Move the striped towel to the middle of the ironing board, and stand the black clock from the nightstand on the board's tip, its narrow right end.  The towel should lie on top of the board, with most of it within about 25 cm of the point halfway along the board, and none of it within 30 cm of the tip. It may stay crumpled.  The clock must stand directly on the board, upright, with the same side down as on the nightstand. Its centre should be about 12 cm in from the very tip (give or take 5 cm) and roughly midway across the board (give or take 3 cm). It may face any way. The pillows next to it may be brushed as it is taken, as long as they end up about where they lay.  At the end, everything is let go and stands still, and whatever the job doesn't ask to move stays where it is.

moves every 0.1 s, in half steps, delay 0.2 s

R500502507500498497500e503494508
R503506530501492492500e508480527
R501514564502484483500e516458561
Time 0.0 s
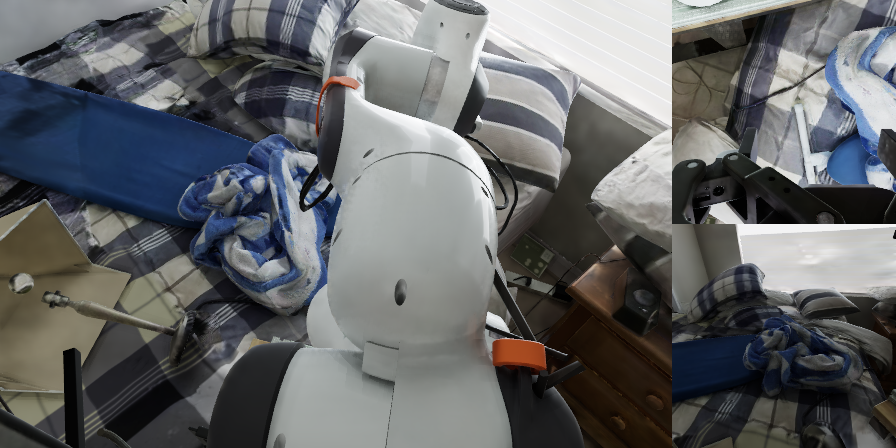C554 R521663379483598492416489553087e507579269

R493526606505470476500e525436602
R473538643505458471500e533420646
R442552672505446471500e537416685
R404570688507436477500e536422716
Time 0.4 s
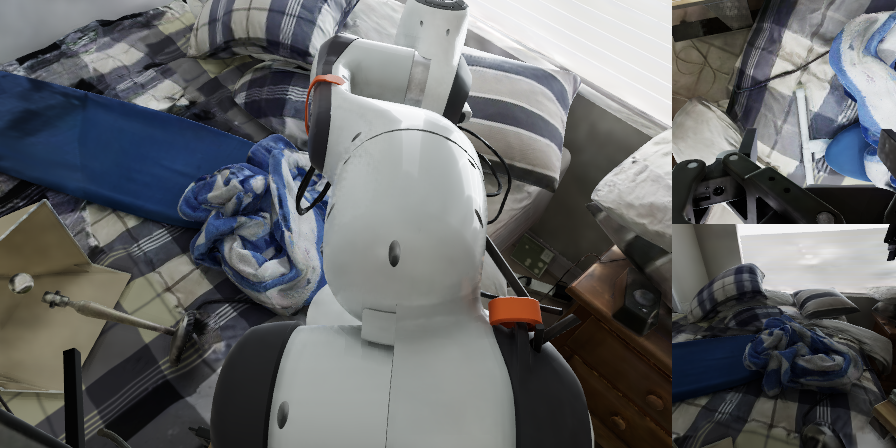C554 R520665390494600496410496544087e508574277

R361588691508430484500e532438734
R327600676508428494500e524460737
R305604653507432502500e516482729
R305598623507438510500e509500704
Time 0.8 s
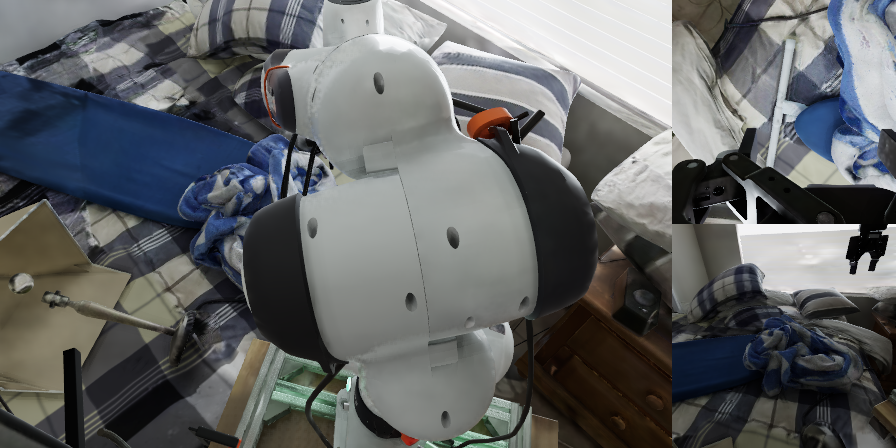C554 R503676414506600503401506512087e512566302

R327580593506450511500e504512668
R374556565504464509500e501514620
R428528544502478506500e500512573
R469508531502488503500
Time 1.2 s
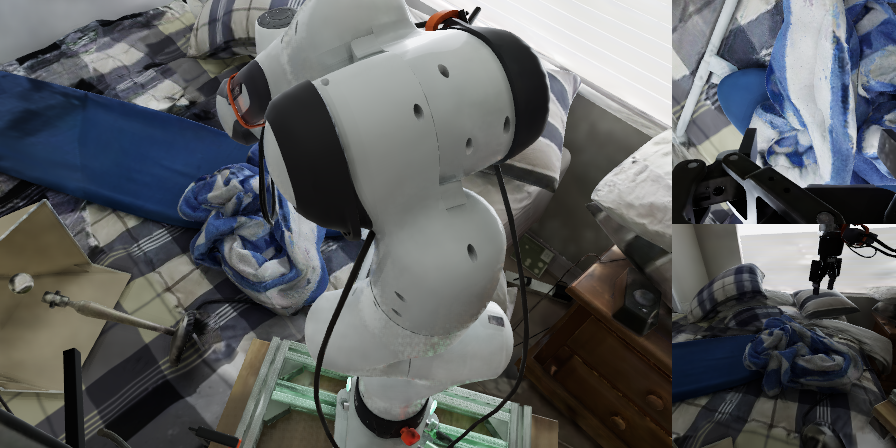C554 R477690427501600507401502485087e513564325

R488496524504494502500
R497492520
R499494516
R501494514
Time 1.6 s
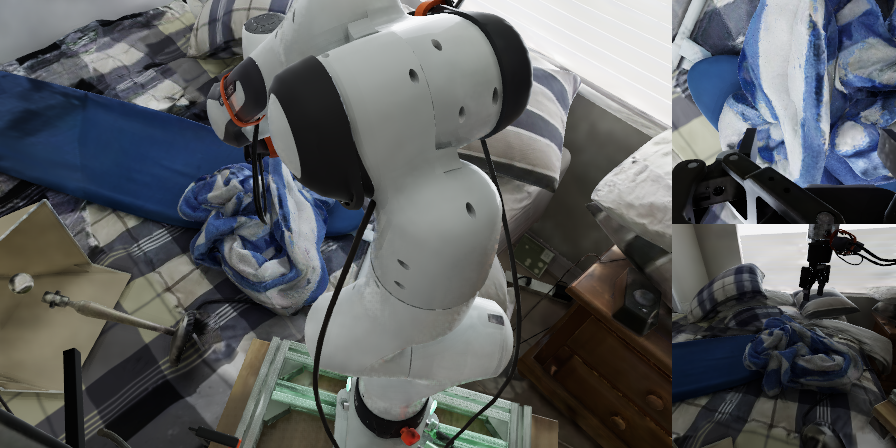C554 R473691430499600507402500482087e513565331

R501496512
R500498507
R498500504
hold
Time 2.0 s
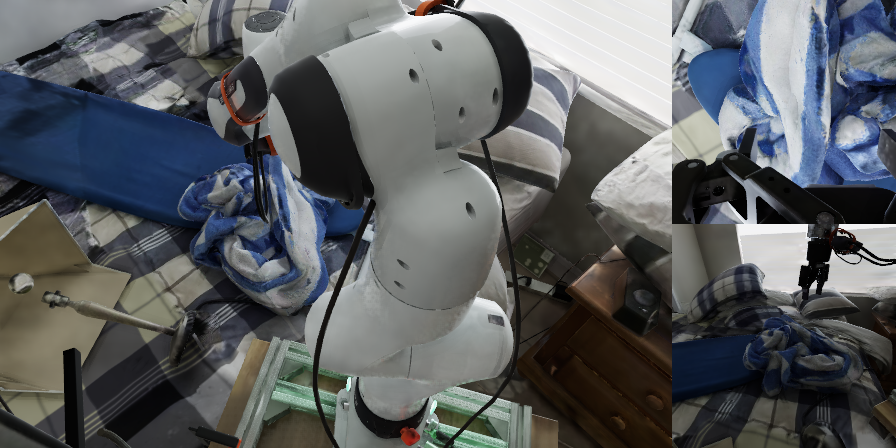C554 R473691431498600509402500481087e513565331

hold
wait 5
R500530503
R499560506
R498584504
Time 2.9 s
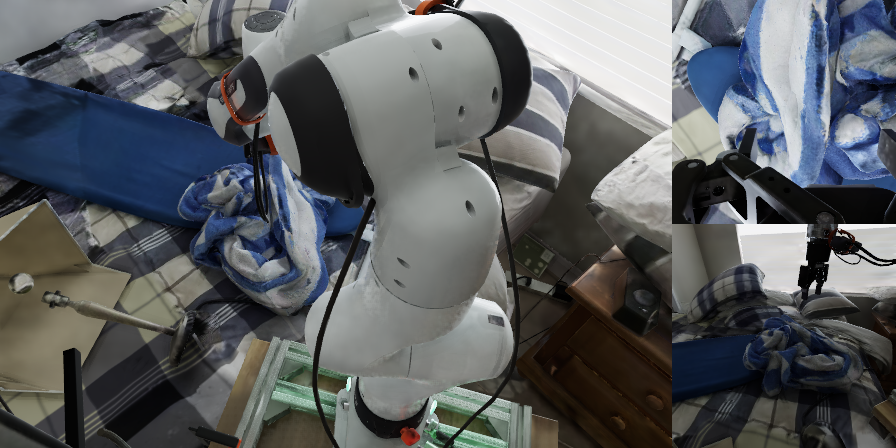C554 R472691432499600509402500480087e513566334

R497600502
R497606502
R497604502
R500602503
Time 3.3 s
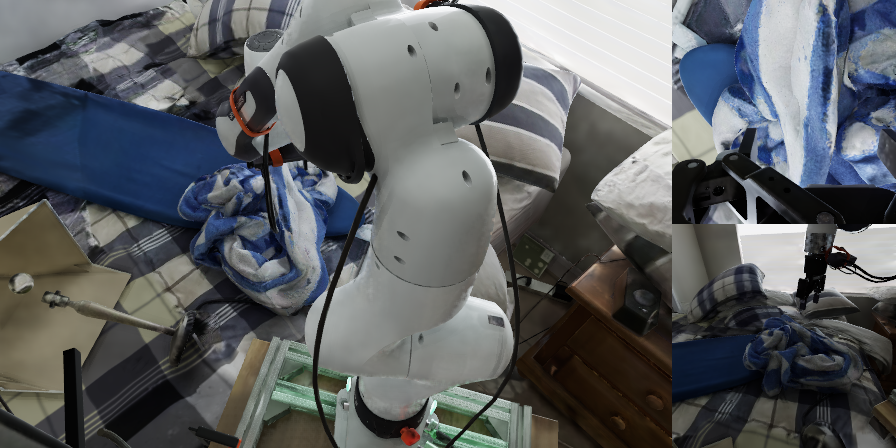C554 R472703433499600509402501479087e514569342

R499600506
R498598507
R494594509
R493592510
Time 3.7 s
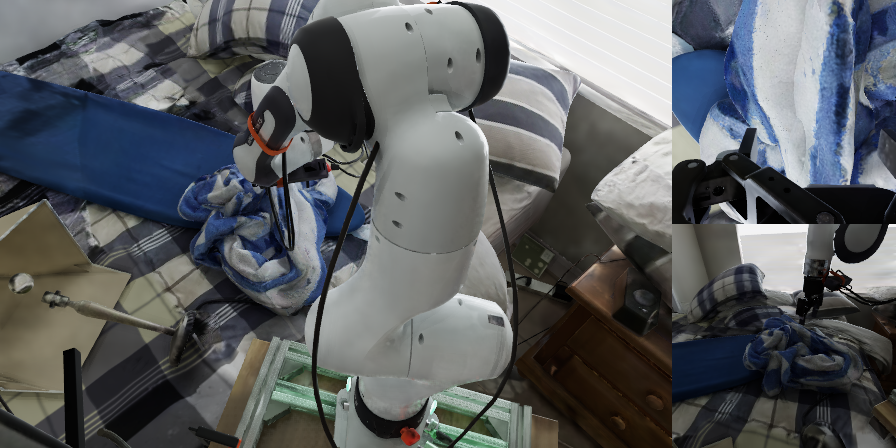C554 R472718433498600509402500479087e515574355

R491592512
R493566510499504498460
R496538508499504498460
R499514508500502497460
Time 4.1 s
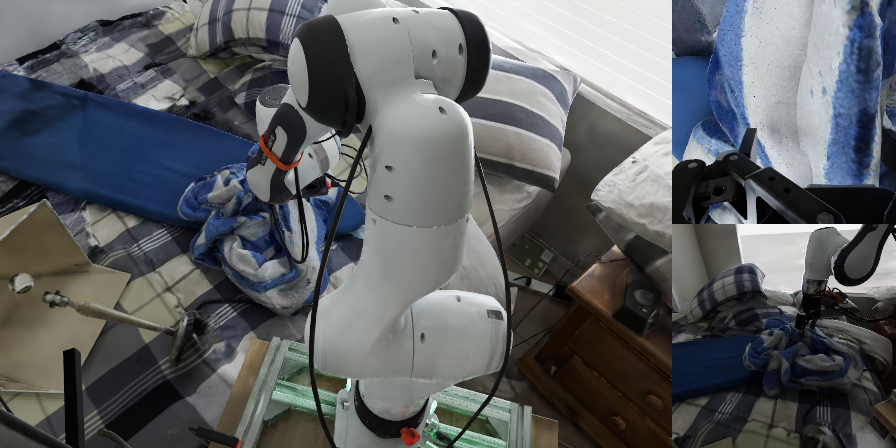C554 R472731434497600508402499479085e514580364

R500502507502502496460
R504498505502502496460
R506498501502504496460
R506500501500504497460
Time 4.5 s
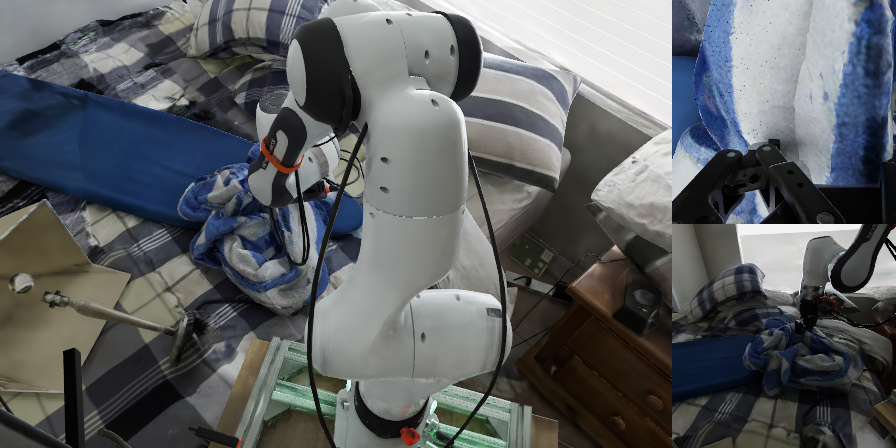C554 R471733435497600508402499479046e513583367

R506498498500502497464
R504498499502500499470
R504496499502500499470
R503496498500500500470
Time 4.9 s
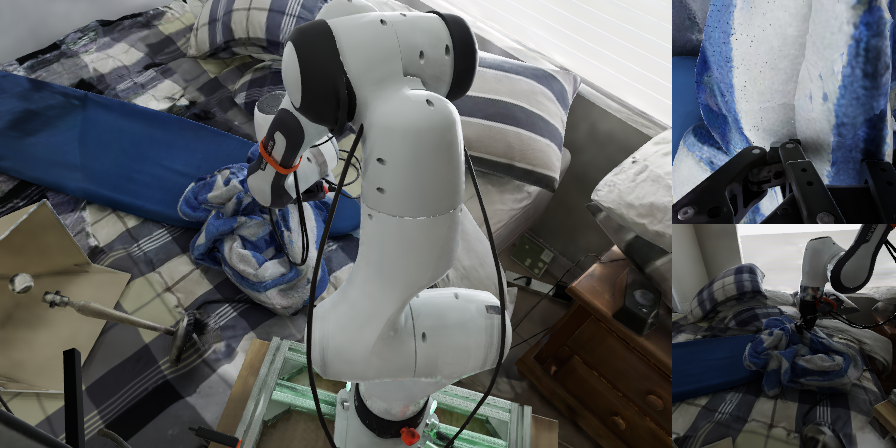C554 R471734435499600508402500480031e512583367

R502496499
R500496497
R500496497
R500496497
R500496497
R500498497
R502498496
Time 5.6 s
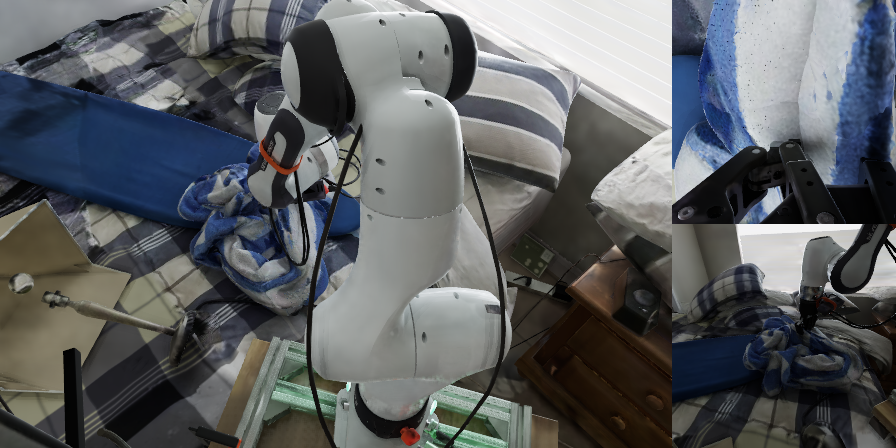C554 R471733435499600508402501480031e512583367

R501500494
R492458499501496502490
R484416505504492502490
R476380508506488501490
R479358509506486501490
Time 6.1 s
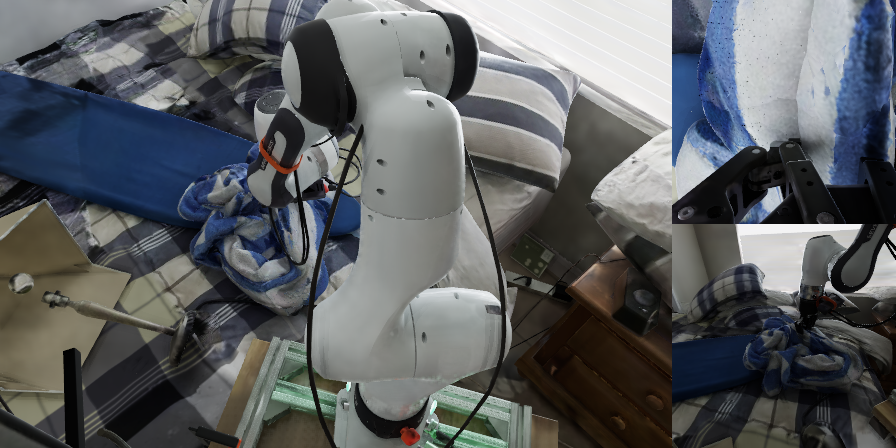C554 R470730436497600509402499479031e513580364

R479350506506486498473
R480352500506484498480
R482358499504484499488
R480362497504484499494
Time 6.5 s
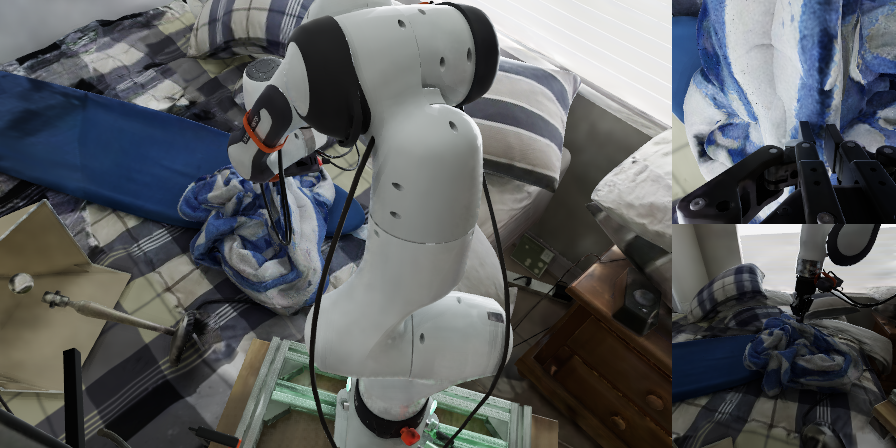C554 R465709440495599514404499473007e514573352

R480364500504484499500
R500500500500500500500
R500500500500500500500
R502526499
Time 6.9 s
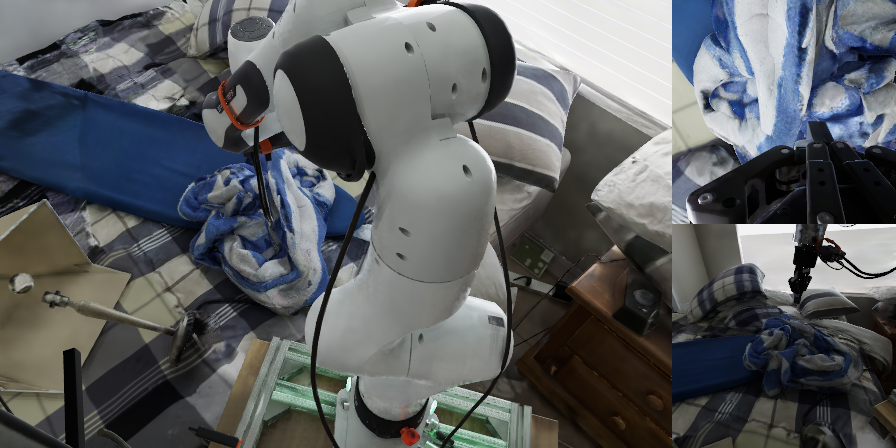C554 R463690440495598518405501468001e513568340

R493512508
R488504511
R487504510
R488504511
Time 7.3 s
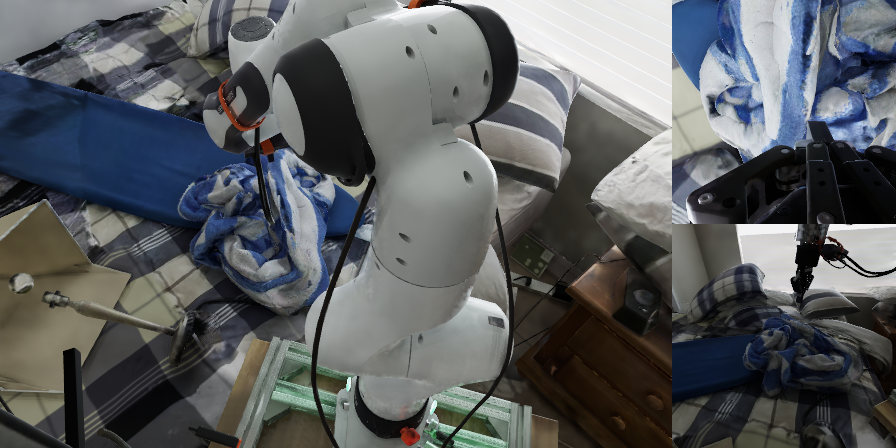C554 R464693439496599517405501469001e513567339

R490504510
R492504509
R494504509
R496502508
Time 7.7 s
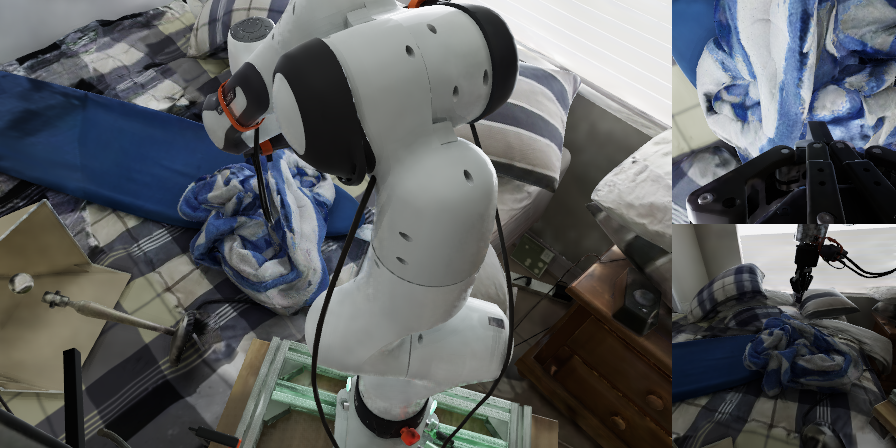C554 R463693439495598517405500469001e513568340

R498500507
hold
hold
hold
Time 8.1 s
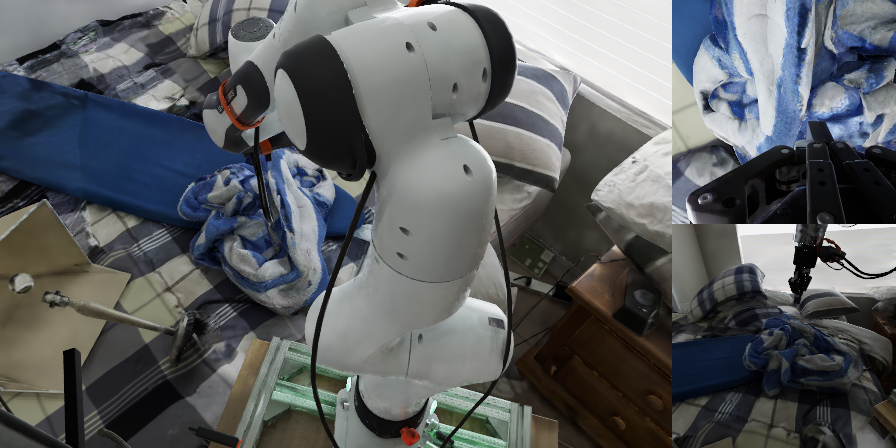C554 R463694440494598517405500469001e513568341

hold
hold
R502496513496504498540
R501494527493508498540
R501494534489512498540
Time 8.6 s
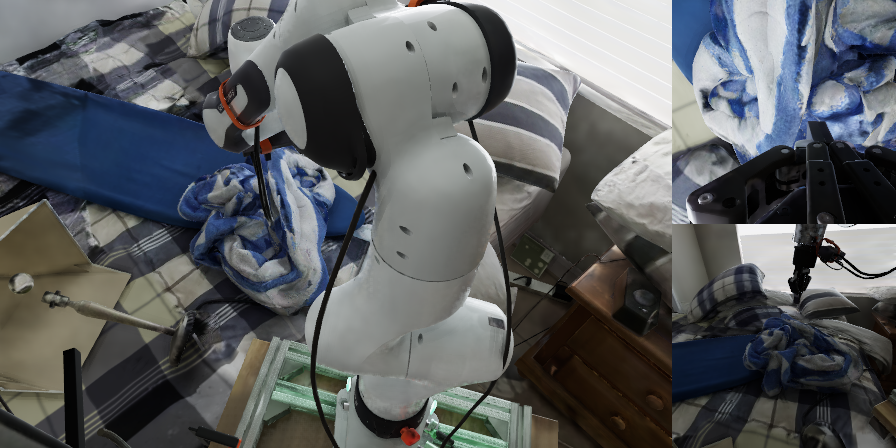C554 R463693441494598517405500468004e513568342

R501496534488514497540
R501498532489512498540
R502500526490512497540
R503500520490510497540
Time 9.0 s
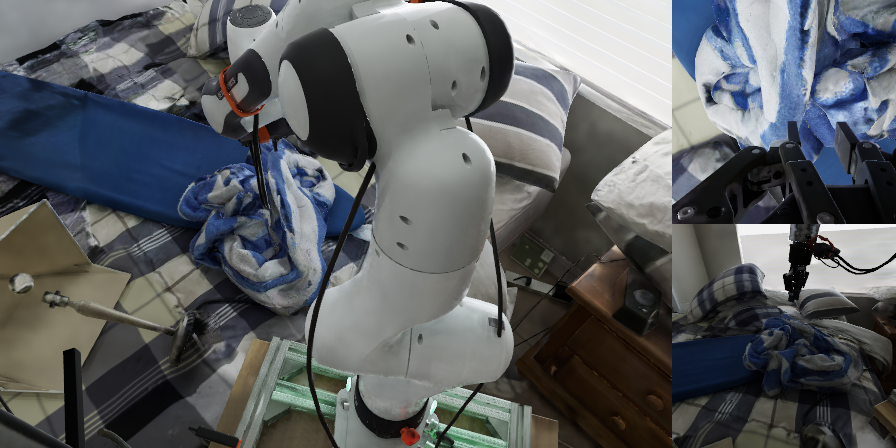C554 R462692446495599514404499471040e514570345

R503500518490510497538
R503500518490510497529
R502500516492510496520
R502500509492508496511
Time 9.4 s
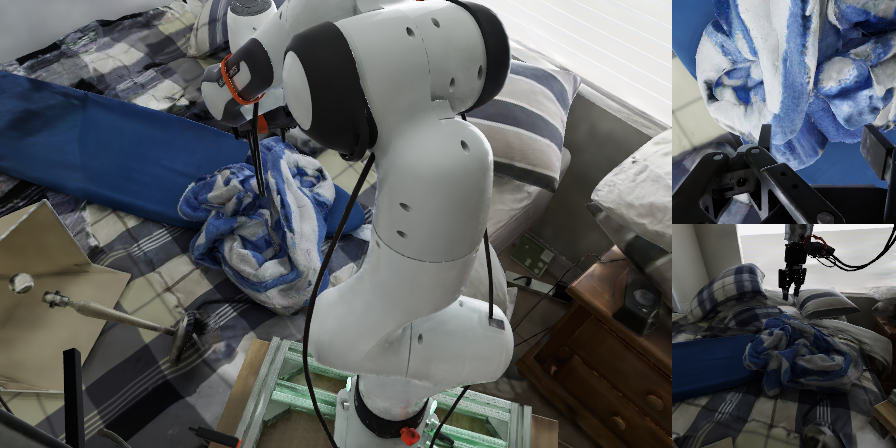C554 R462692449495599511403498474077e514571349

R502500503495508496500
R502500499495506496500
R502500496496506495500
R504500495496506495500
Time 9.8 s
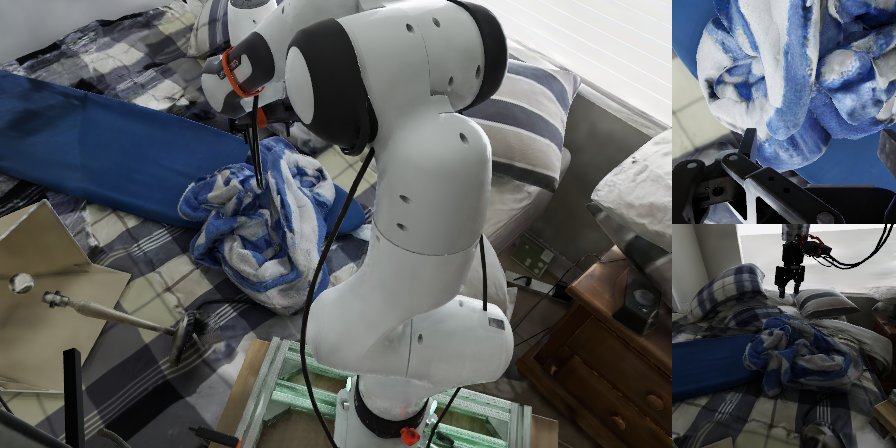C554 R462692451495599510403498476088e515572351

R502500493498506497500
R501500494
R499500496
hold
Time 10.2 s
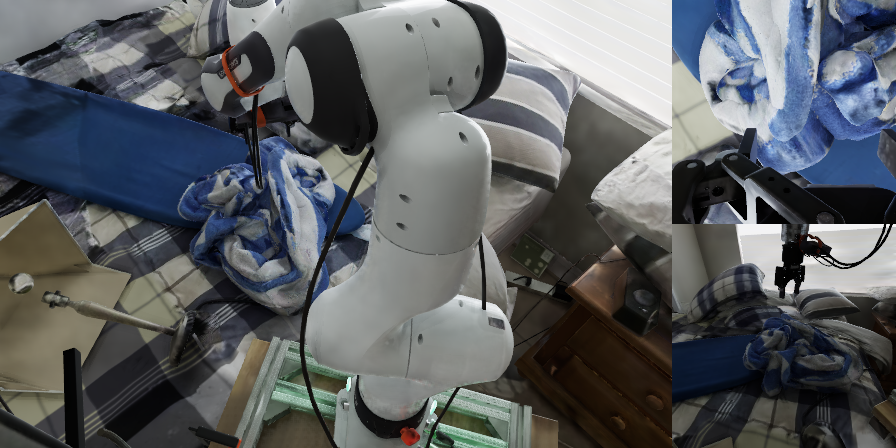C554 R463692450497600509403499478088e515572351

hold
hold
hold
hold
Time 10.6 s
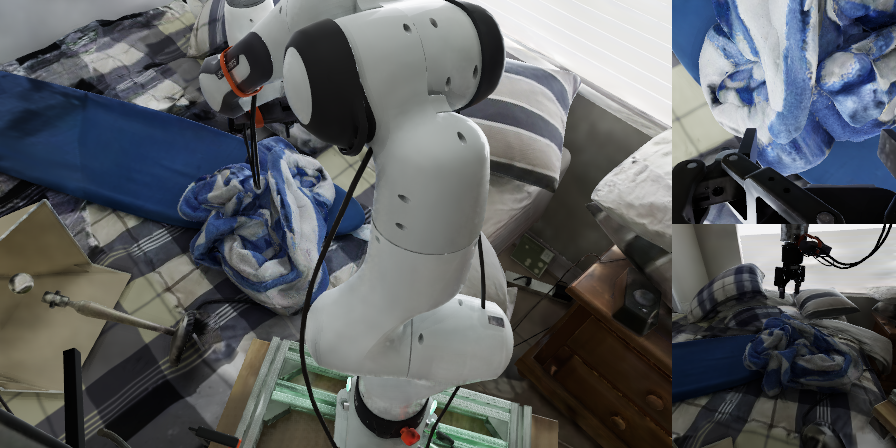C554 R462692450497600509402499478088e514572351

R502528503497500500496
R503558508
R501584512494502499500
R495602516496504501495
R488608524498504504495
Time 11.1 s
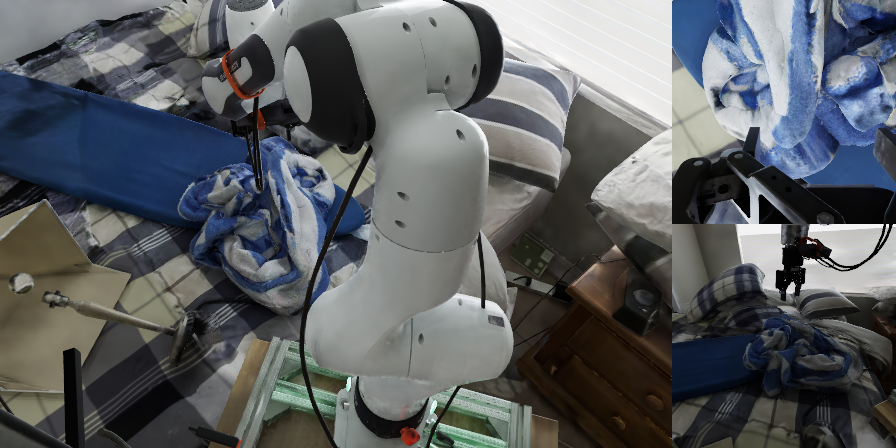C554 R464696450500600507402501479083e514574354

R485606526499504506500
R485596524499504506500
R485586524502502506500
R484578522504502505500
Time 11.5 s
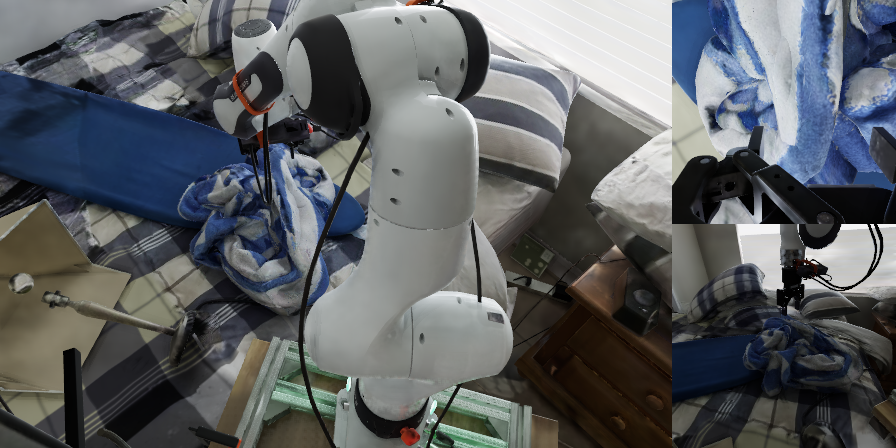C554 R465712451500600504402501481078e514580363

R485576519504500505500
R485554516504500505500
R484550515504500505500
R486546515505500506500
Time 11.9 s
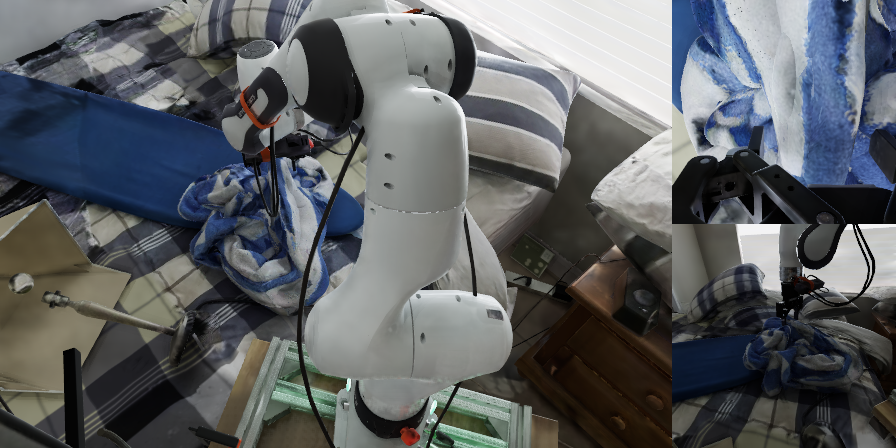C554 R465722452501600503402501481078e513585370

R486544515505500506500
R487534512505500506500
R487530512504500505500
R487526512504500505500
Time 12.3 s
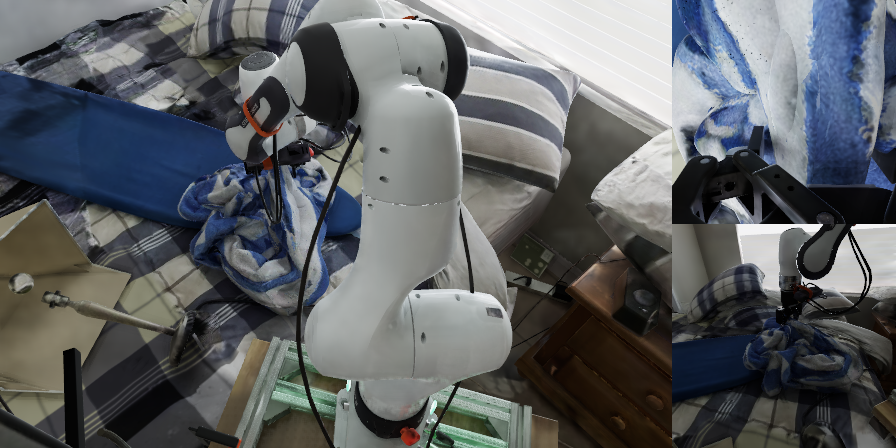C554 R465728453500600503402501481078e512589373

R486526511504500505500
R487526510505500506500
R488528511505500506500
R490530510504500505500
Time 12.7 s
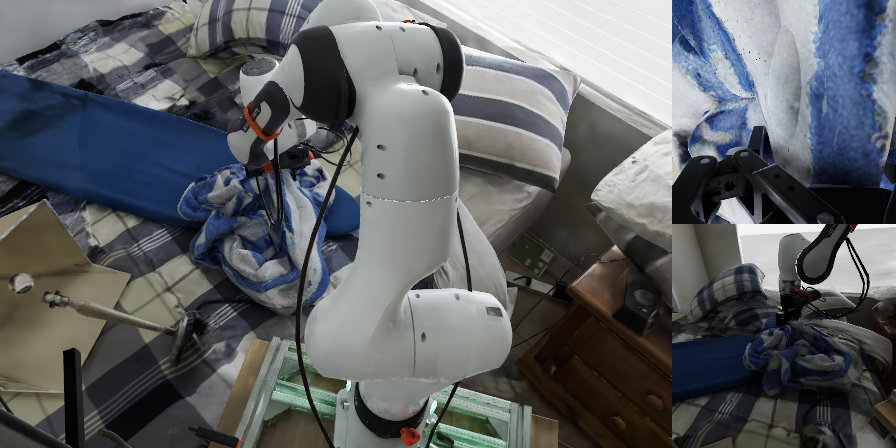C554 R464731453500600503402501481078e512591375

R489528508504500505500
R488524507504502505500
R488518507504502505500
R489516506504500505500
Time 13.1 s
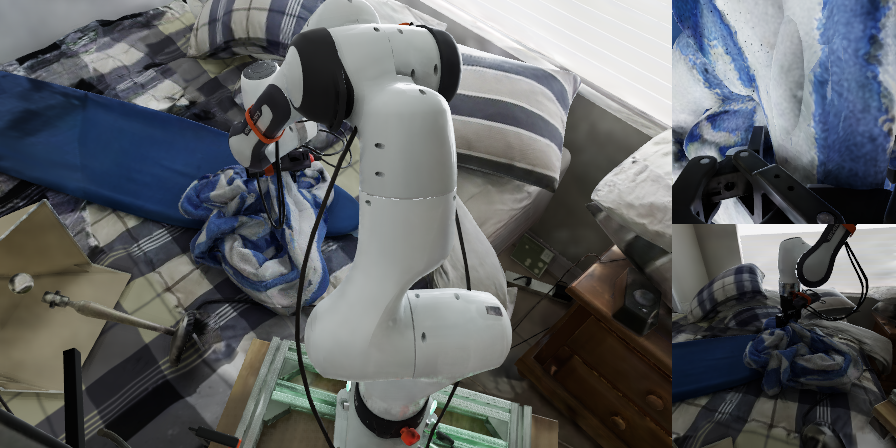C554 R464733454500600504402501481078e512592376

R489514506504500505500
R489514506504500505500
R492514503
R494510502
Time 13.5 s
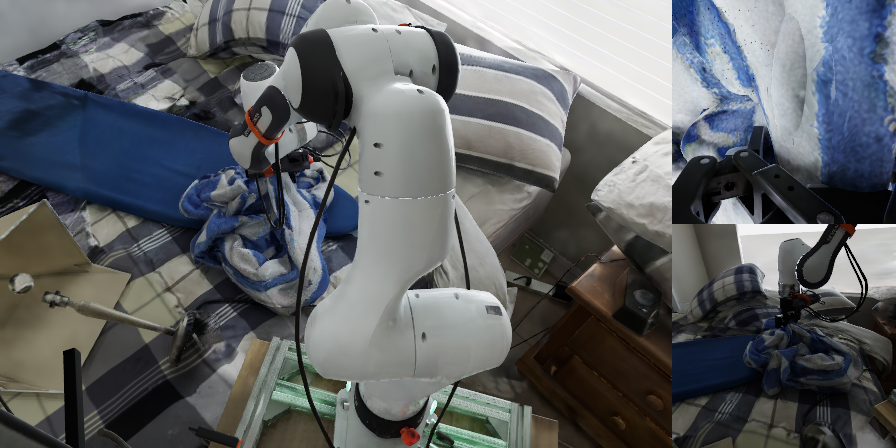C554 R464734454500600505402501481078e511593376

R494504499
R494498499
R496496498
R496494498
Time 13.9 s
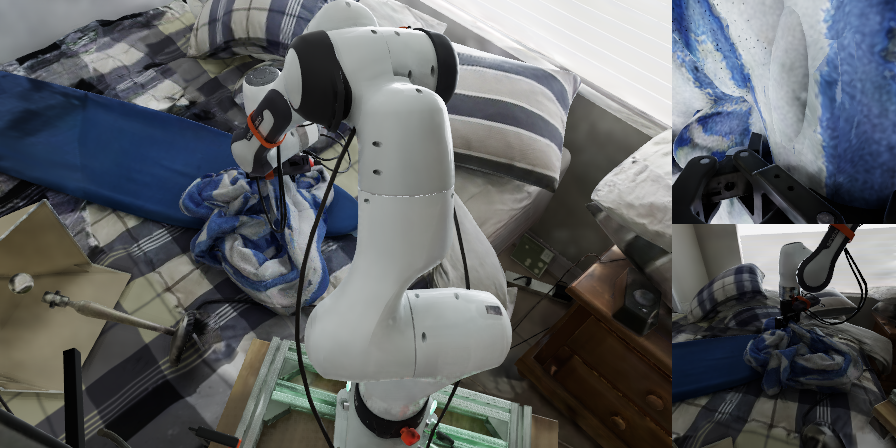C554 R463736454499600505402500481078e511594377

R499496498
R499496498
R502496499
R502496499
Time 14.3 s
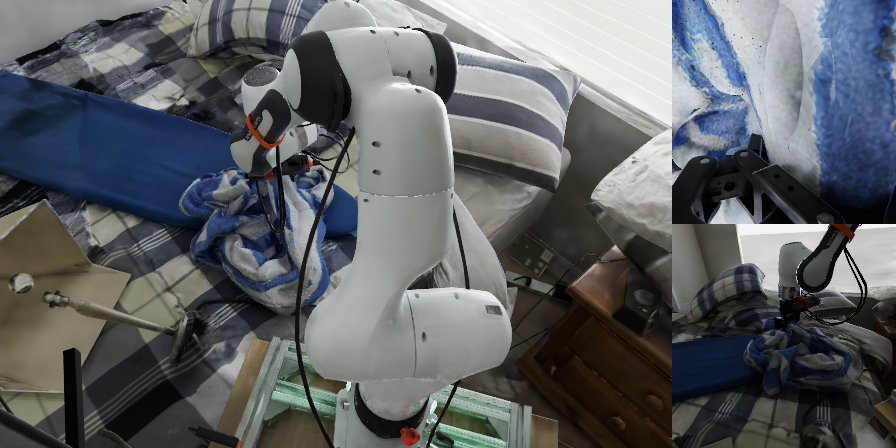C554 R463735455498600506402500481078e511594377

R502496499
R502496499
R502496499
R502496499
R502496499
R502496499
R502496499
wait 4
R502500496
R502500496
R502500496498500501460
R502504496498500501460
R502504496498500501460
R502504496498500501460
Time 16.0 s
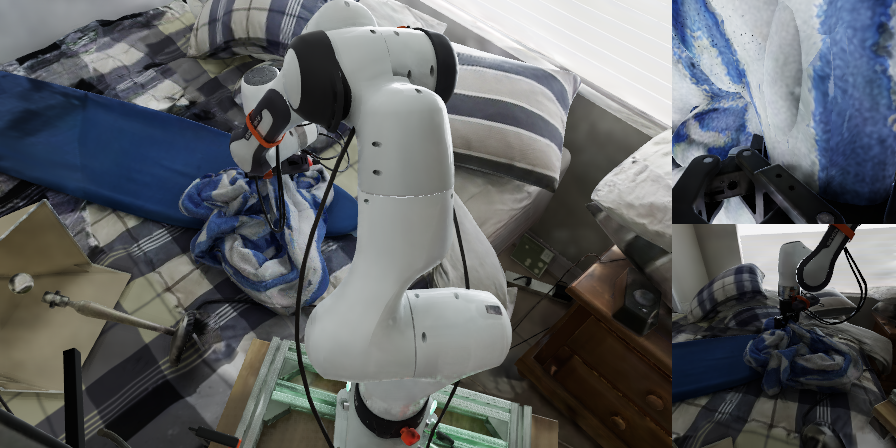C554 R463735455498600506402499481070e511593377

R502504496500500500460
R502504496500500500460
R502504496500500500460
R502504496
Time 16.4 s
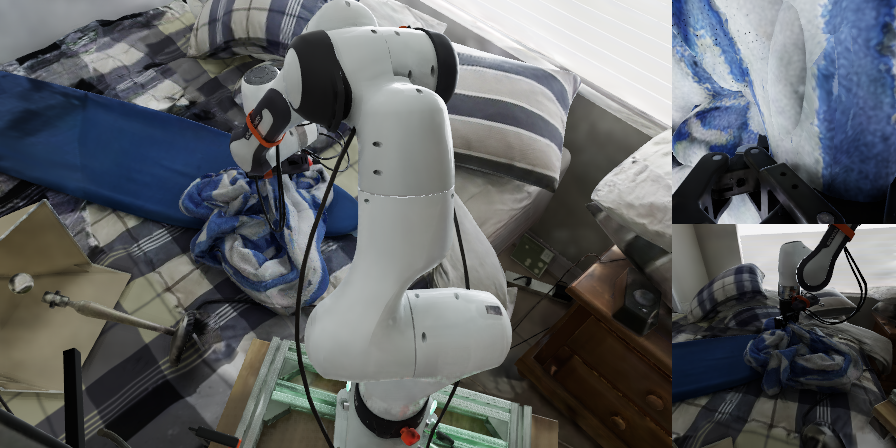C554 R463735455498600506402499481068e511593377

R502504496
R502504496
R502504496
R502522499
R502524499
R500524500
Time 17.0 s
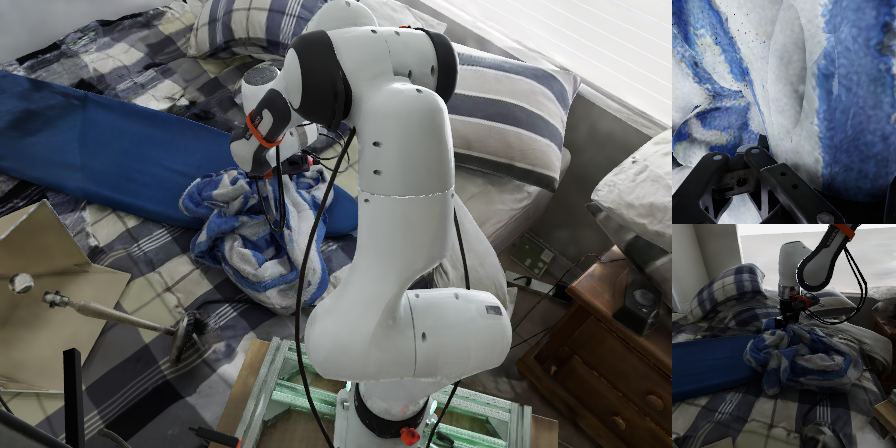C554 R463735454498600506402499481068e511593377

R500524503
R496524505
R496526505
R495524506
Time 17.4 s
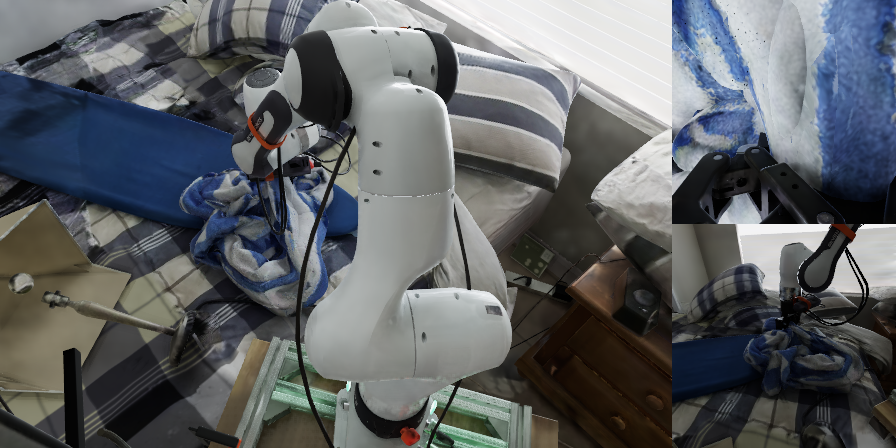C554 R463736454498600505402499481067e511594377

R495524506
R493524508
R493524508
R500500500500500500490
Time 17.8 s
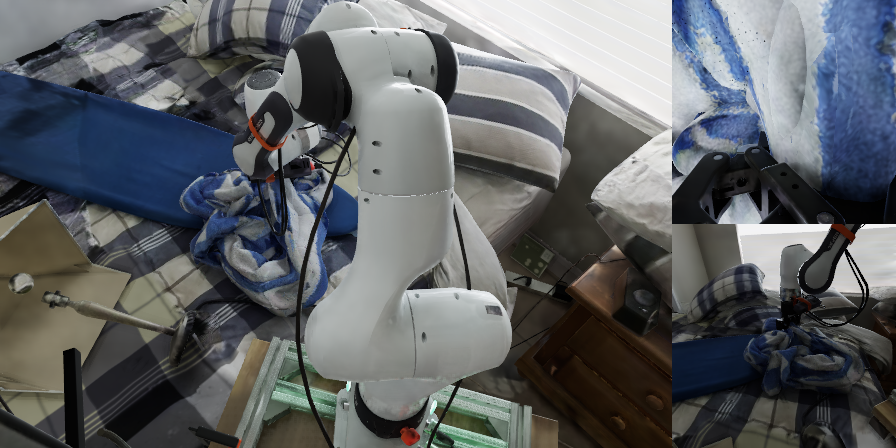C554 R464737453498600505402499482067e511594378

R500500500
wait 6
R500476500
R500452500
R500430500
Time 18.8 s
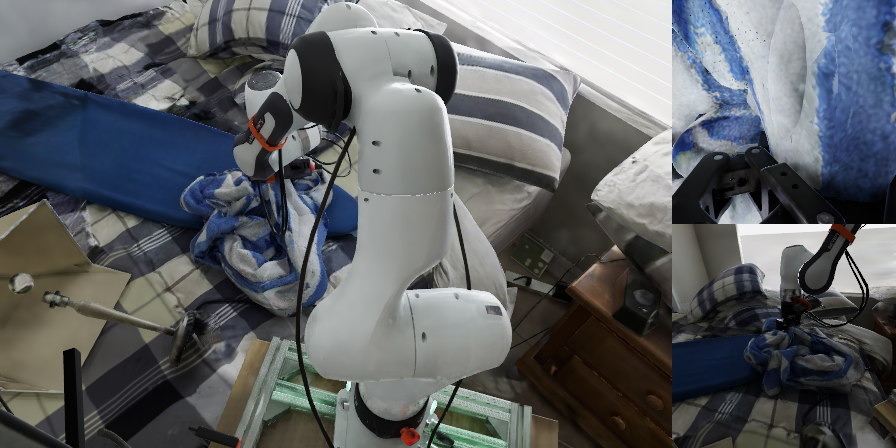C554 R464737453498600505402499482067e512593377

R500414500
R498406501
R497402502
R489386506503492500490
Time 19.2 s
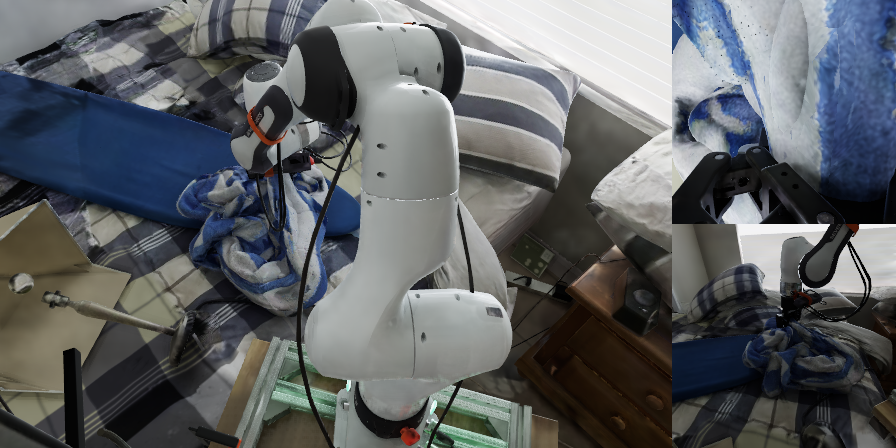C554 R464729453498600505402499483066e513589374

R482370509506488501490
R476358511508484501490
R474350512510482500490
R474350512511482502490
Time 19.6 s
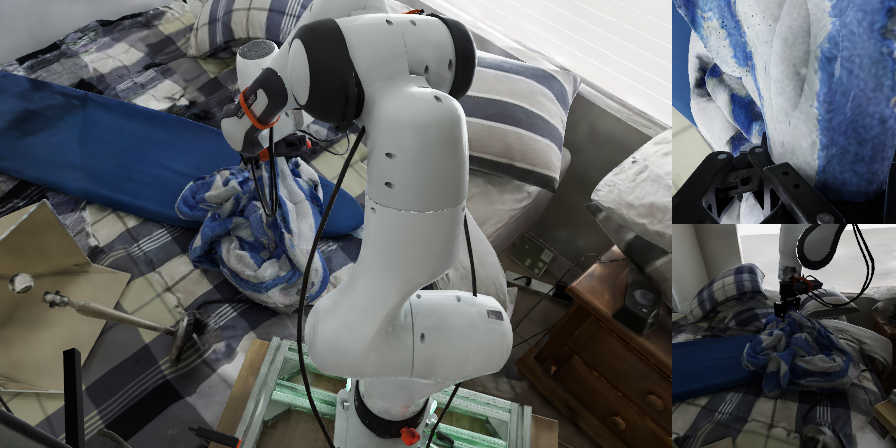C554 R461715454497600508402498479063e513583367

R474352512511482502490
R473352511511482502490
R471354512511480502490
R470352513510480503490
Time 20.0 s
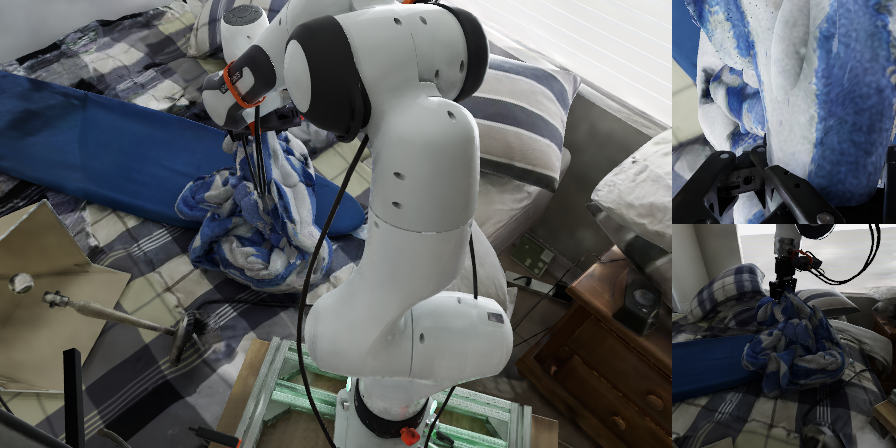C554 R457696456495599514404499471061e513576357

R468350517510480503490
R476386518507486502460
R482422516504490502460
R490460510501494502460
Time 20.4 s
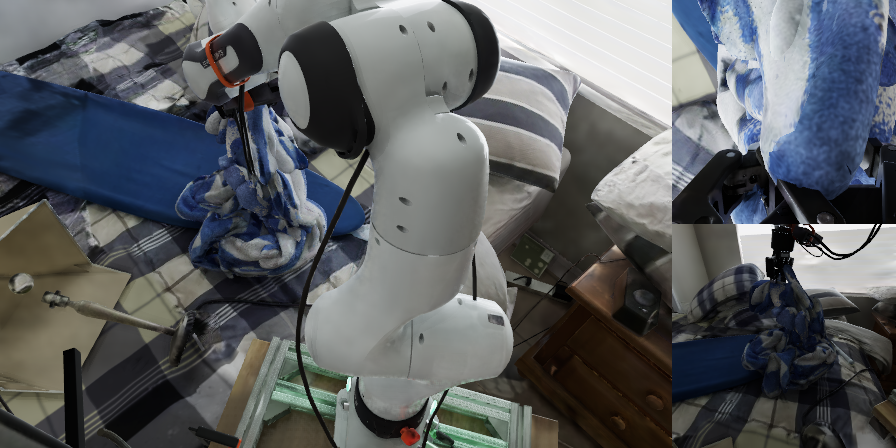C554 R453677457493598519407501463048e513571349

R492480509497496502460
R500500500500500500467
R500500500500500500477
R498500501500500500487
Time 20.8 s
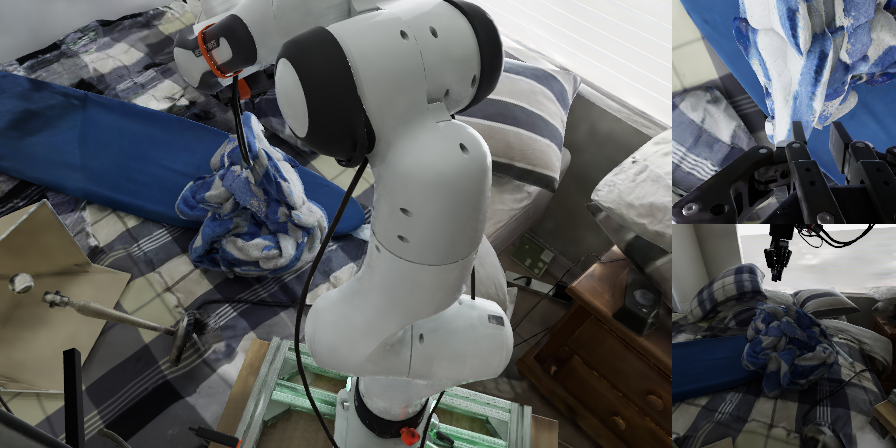C554 R453674457494598520407502462014e513570347

R497496502
R496492505
R496492505
R496492505
